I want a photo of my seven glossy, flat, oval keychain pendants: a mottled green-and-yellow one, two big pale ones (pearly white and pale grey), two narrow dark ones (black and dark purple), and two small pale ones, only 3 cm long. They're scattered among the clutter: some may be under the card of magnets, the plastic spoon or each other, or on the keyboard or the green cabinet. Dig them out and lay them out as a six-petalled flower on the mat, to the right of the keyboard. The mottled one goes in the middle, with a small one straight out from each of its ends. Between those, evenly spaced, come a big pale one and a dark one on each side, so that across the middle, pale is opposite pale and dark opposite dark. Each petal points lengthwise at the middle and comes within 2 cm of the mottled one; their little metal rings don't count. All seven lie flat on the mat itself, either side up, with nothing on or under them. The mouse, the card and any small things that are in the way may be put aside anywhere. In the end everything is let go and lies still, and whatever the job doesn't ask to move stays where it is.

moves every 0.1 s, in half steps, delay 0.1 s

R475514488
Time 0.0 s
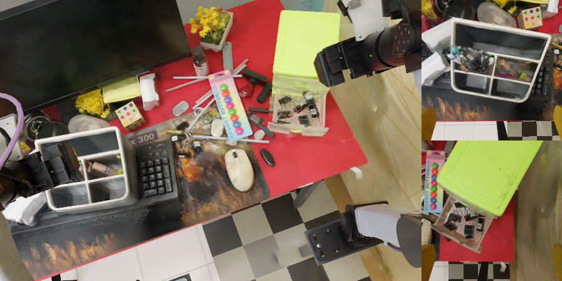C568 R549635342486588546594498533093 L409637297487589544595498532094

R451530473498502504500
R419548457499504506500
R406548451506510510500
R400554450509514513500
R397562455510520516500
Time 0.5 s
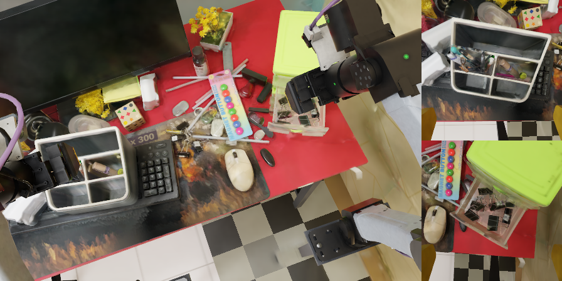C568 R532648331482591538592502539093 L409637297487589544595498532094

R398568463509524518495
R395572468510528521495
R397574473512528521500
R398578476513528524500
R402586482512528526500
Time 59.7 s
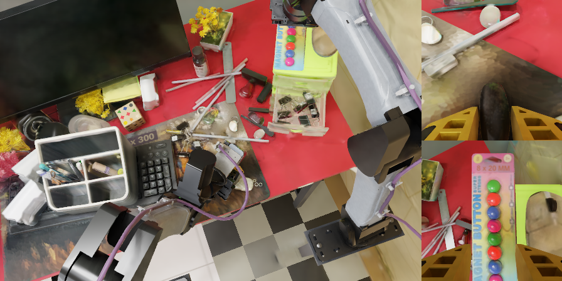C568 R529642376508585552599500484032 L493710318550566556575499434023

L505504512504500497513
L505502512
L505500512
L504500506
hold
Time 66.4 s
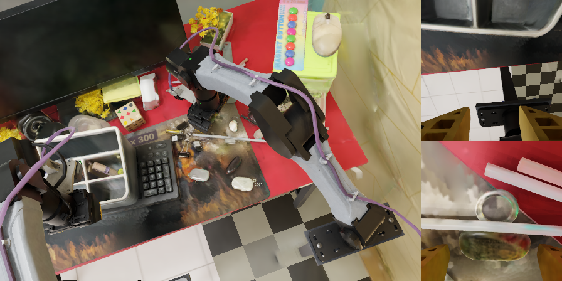C568 R479712352502600498552500586069 L418665278501600498597500523036

R499504502
R499504502
R499504502500500500460
R499504502500500500460
R498504499500500500460
R498504499500500500460
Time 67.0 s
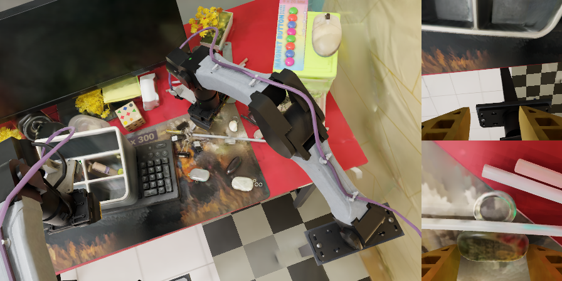C568 R479712352502600499552500585051 L417665278501600499597500523036

R498504499500500500460
R507500495
R513496491
R513460491504500506490
R512426490510498512490
R512384463510480512490
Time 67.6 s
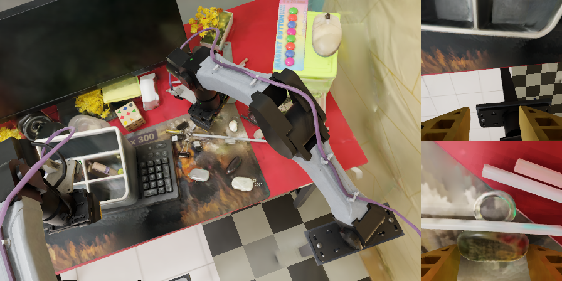C568 R480712351501600499552500585051 L417665278501600499597500523036

R507344441513460513490
R509352397515436514490
R514388346512416508490
R520448316508408502490
R513486326509406504490
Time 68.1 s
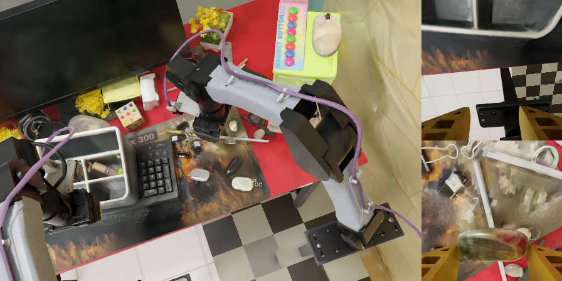C568 R483695329498600502521499598051 L417665278501600499597500523036

R509514361511414510490
R501526391511420514490
R490538444508444511490
R483546480504462506490
R479528503504478506490
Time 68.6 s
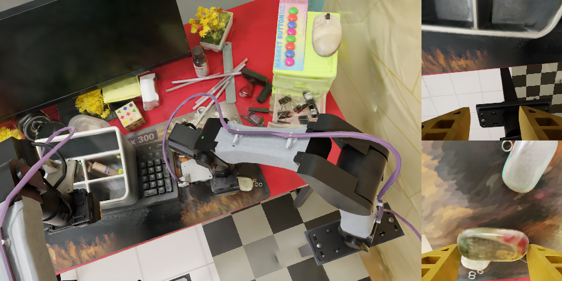C568 R486705306501600500478500598051 L417665278501600499597500523036

R489524504501486503490
R496510500502490501490
R498504499502492501490
R500500500500492500490
R502496501501494503490
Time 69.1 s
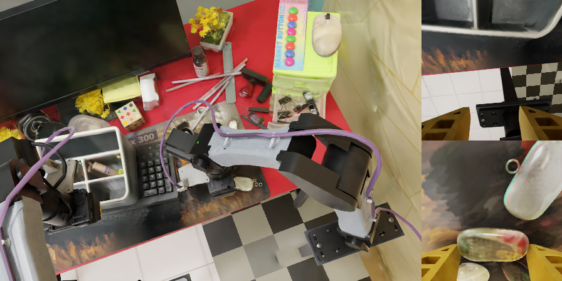C568 R485711307502600499475501597051 L417665278501600499597500523036

R499490502501494503490
R497486501503494504490
R500486500503494504490
R500486500503494504490
R500486500503494504490
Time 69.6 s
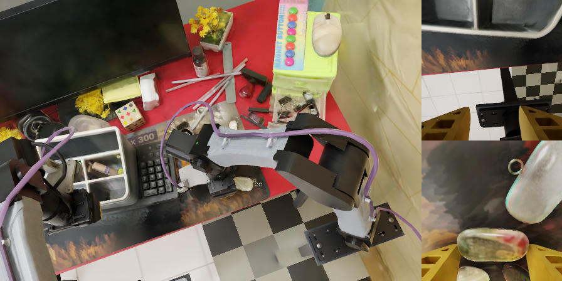C568 R485712307502600499474501597051 L417665278501600499597500523036

R500486500
R500486500
R501488503
R501490503
R502494501
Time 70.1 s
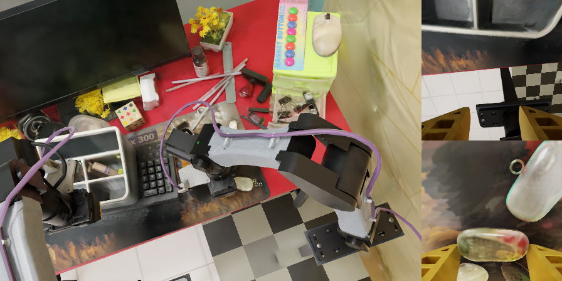C568 R485710307501600500472500596051 L417665278501600499597500523036

hold
hold
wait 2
R499506502498498499490
R499512502499496497490
R499512502
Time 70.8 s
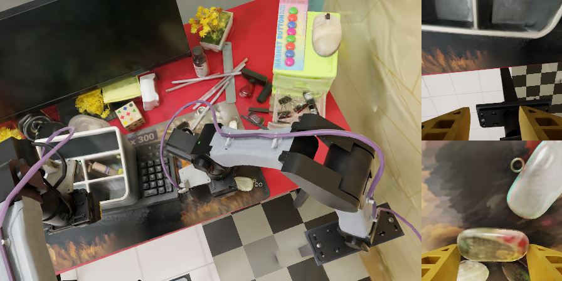C568 R485710307501600500471500596051 L417665278501600499597500523036

R497512501
R499512502499498497517
R500512500499498497517
R500510500499498497515
R500512500
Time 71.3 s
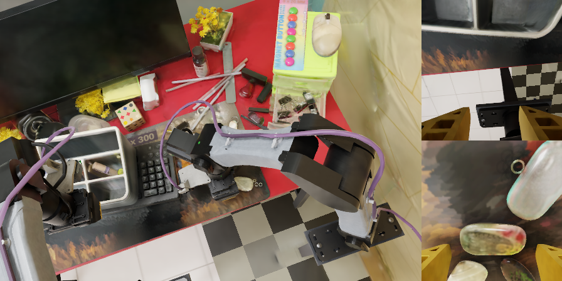C568 R485710307500600500470500595067 L417665278501600499597500523036

R500510500
R500510500
R500478500502500505500
R499442502507500517500
R502416519507532517490
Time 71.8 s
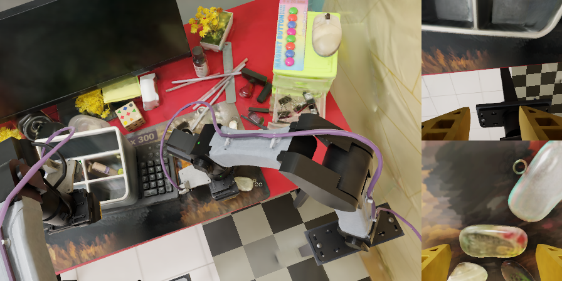C568 R485710307500600500469500595067 L417665278501600499597500523036

R505398534507564517490
R515418563500604509484
R529438586494628504489
R538460599490642502489
R541478601486646502494
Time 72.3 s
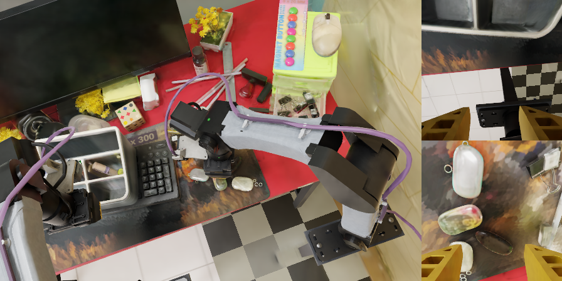C568 R486696321491599506524496597045 L417665278501600499597500523036

R540500596484648501500
R538508595483648503500
R531516582487644504500
R525520575489642508500
R514538543490608502500
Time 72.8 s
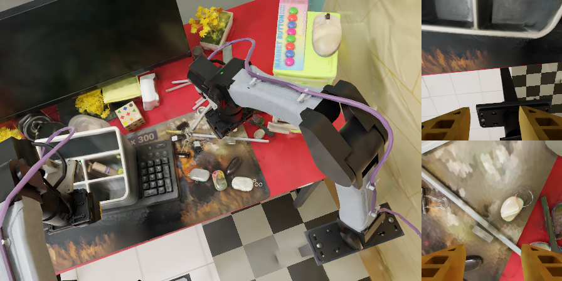C568 R492699339495600505586502551042 L417665278501600499597500523036

R503550526492578498500
R493546514493548496500
R491536513496530498500
R489514513499518502500
R489500513503512504500
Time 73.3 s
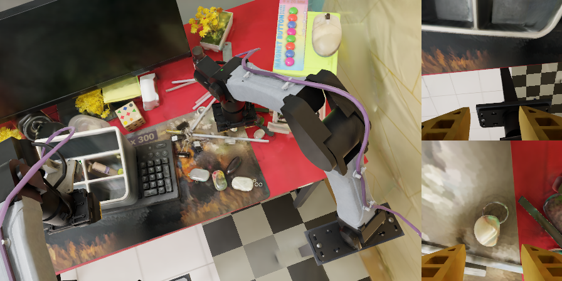C568 R495709342501600499599500514042 L417665278501600499597500523036

R487492512503510504500
R488492510503508504500
R488492510503506504500
R492496507501506503500
R493496505
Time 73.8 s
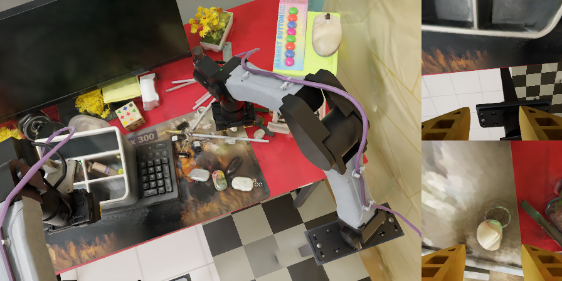C568 R494709343499600501599501512042 L417665278501600499597500523036

R496498503
hold
hold
hold
R501510498498498499500
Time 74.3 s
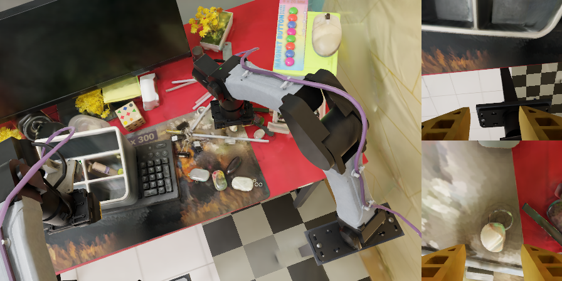C568 R493709344499600501599501510042 L417665278501600499597500523036

R501518498497494496500
R501522498496494496500
R499522497496494496500
R500512500
R500504500
R503504499
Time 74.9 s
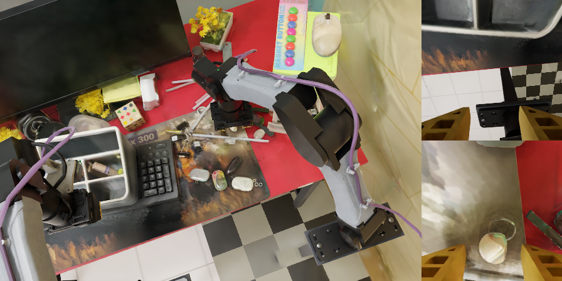C568 R493712344501600499599499510042 L417665278501600499597500523036

R504504497
R504506496
R504504497
R504504497
R504504497
R503504495
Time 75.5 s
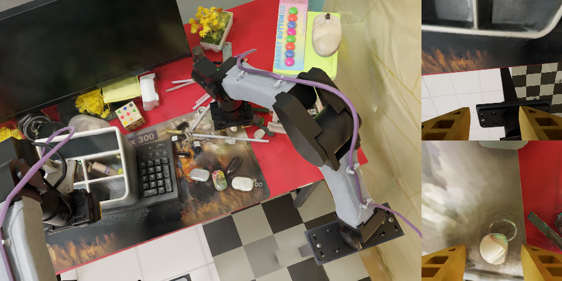C568 R493712344501600499599499512042 L417665278501600499597500523036

R503504495
R504504497
R504504497
R504504497
R502504496498502499460
R504504497498502499460
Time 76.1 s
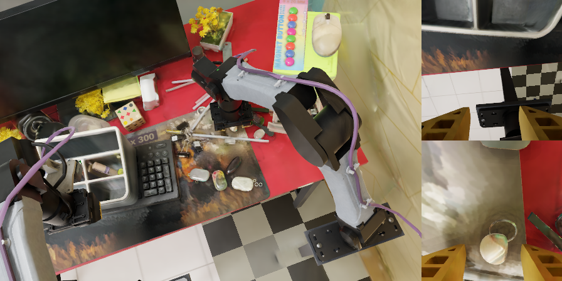C568 R493712344501600499599499513020 L417665278501600499597500523036

R504504497500502500481
R502504496500502500480
R502504496500500500480
R502472496504502504490
R501438498511502510490
R489404477513494513490
R474368458516488517490
R445380421514480516490
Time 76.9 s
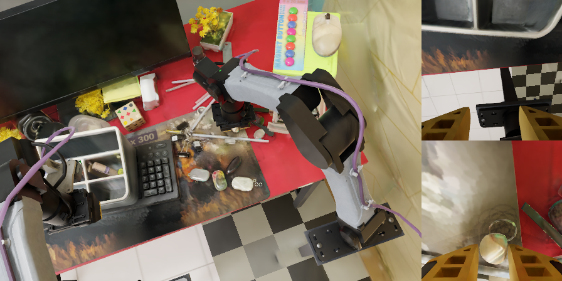C568 R493706342499600502599501514020 L417665278501600499597500523036

R428418384508474511490
R435476374501474503490
R450514386498480499490
R474532436497492496490
R482544478497500496490
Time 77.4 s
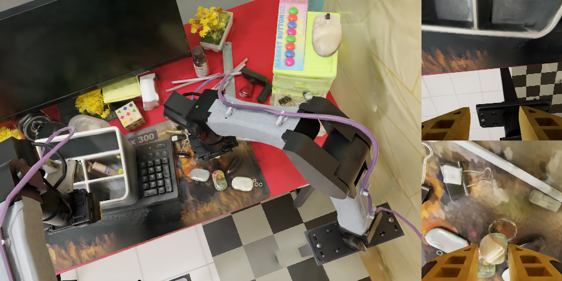C568 R481703318498600501593501536020 L417665278501600499597500523036

R487536504
R489524508500506500490
R488504510503506504490
R487500509503504504490
R488496510503504504490
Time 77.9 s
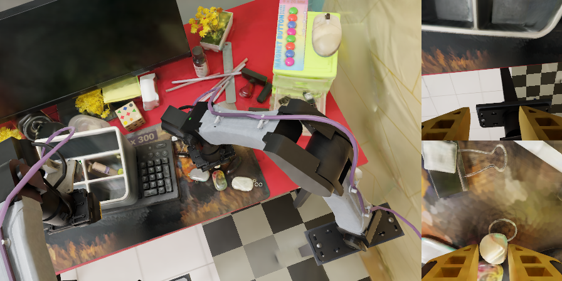C568 R481711318503600498594498535020 L417665278501600499597500523036

R487492509504504506490
R486486511504504506490
R486486511504504506490
R486486511504504506490
R486486511504504506490
R486486511504504506490
R486486511504504506490
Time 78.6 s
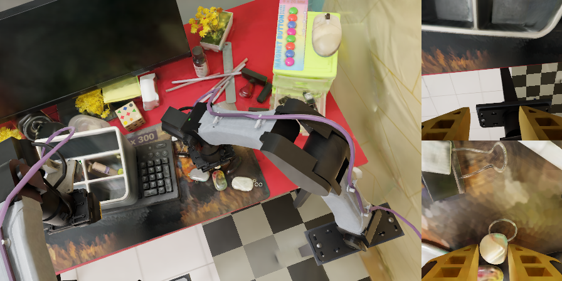C568 R481711318503600498594498534020 L417665278501600499597500523036

R488488510504502504490
R495492506
R498494504
R499496502
R499496502
R499496502
R499496502
R499496502
R499496502
R499496502
R500496500
R500496500
hold
R502502501
R502506501498500499490
R502506501
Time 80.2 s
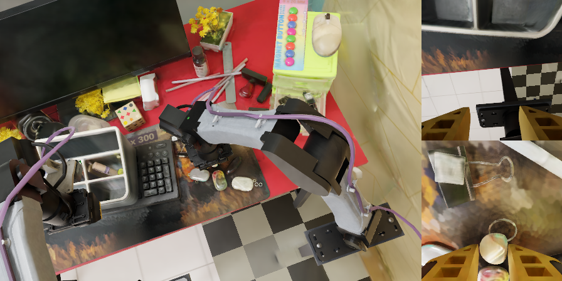C568 R479711319501600499594500533020 L417665278501600499597500523036

R503506499
R501506498499500497516
R501506498499500497517
R501506498499500497514
R502508496
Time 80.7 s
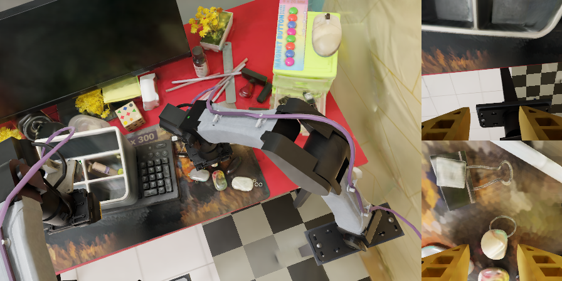C568 R479710319500600499594500533036 L417665278501600499597500523036

R504508496
R504508496
R504480497503498504500
R504452497506498510500
R518424518506484510492
R532400538506470510492
R565418572505452503487
